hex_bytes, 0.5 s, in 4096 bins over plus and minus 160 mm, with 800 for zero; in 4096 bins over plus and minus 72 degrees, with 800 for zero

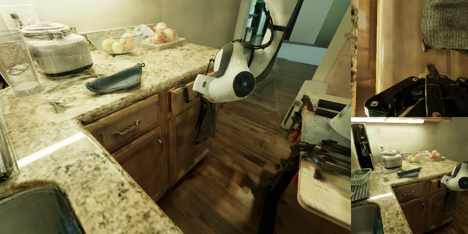R 103 379 696, -26 54 80, 41 81 -42, 0. Camera 261, 0 59 81, 100 0 0

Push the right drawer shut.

7B176B8B7802805807FFE
